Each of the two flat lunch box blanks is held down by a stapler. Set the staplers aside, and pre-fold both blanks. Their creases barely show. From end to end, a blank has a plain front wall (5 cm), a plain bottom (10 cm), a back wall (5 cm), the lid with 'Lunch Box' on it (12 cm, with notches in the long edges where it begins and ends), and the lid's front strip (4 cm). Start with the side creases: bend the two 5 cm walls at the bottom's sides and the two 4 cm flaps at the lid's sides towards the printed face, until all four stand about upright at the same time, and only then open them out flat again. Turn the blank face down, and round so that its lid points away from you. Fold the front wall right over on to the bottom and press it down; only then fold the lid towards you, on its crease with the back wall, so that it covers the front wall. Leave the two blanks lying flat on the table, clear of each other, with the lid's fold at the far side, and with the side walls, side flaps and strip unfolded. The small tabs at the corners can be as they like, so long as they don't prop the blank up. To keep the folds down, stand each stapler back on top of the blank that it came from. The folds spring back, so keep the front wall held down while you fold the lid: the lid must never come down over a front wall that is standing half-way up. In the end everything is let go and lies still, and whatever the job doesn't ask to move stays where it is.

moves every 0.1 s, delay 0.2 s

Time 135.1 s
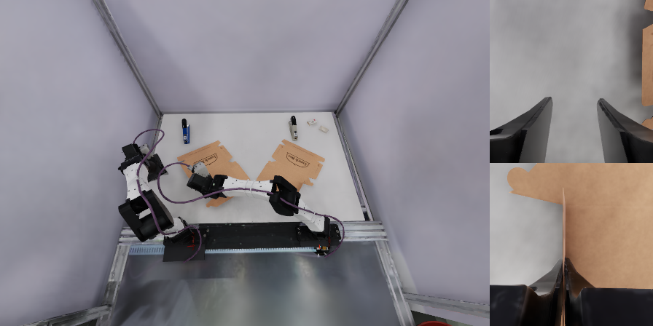C561 R452725338464578551583502556002 L398713353495589546588482545044

R493513493502510500499
R492512494502510500499
R493512496502509499499
R495512498503507499499
R497513500504505498499
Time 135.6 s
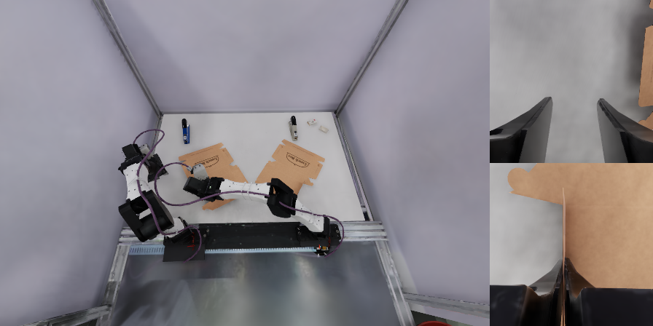C561 R449725335466578552587505549002 L398713353495589546588482544044

R499513501504504498499
R499513501504504497499
R499513501504503497499
R498512501504503497499
R499508501503502499499
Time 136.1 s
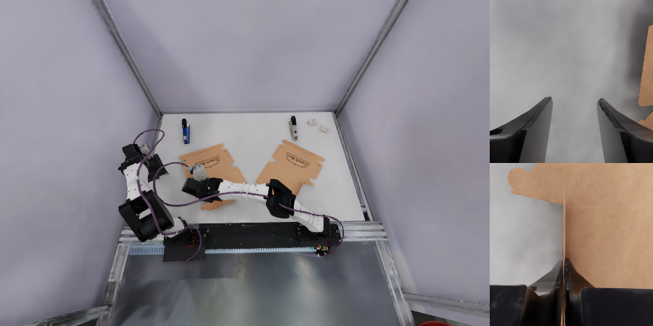C561 R449726335468578553588505546002 L398713353495589546588482544044

R499501502
R499495503
R499495503
R498496502
R498496501
